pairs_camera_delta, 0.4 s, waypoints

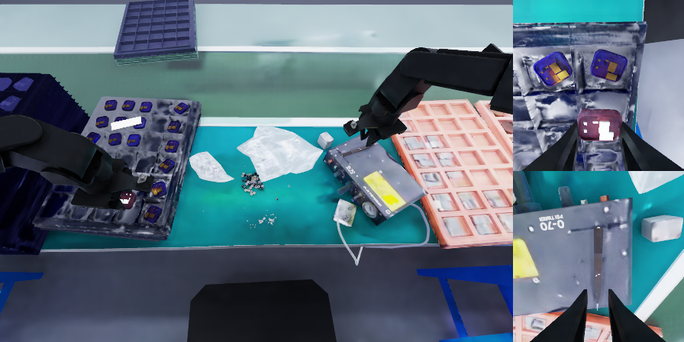R 304 -84 625, 0 50 87, -37 -81 46, 21. L -299 63 512, 1 49 87, -8 87 -49, 39. Base. Camera 603, 1 -50 -87

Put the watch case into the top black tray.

R: position x=+0 y=+0 z=+0 grip=+1 | L: position x=-14 y=+7 z=+10 rotation rx=-0.6 ry=-0.9 rz=-0.8 grip=-4 | base forward=+0 left=+0 turn_left=+0.0
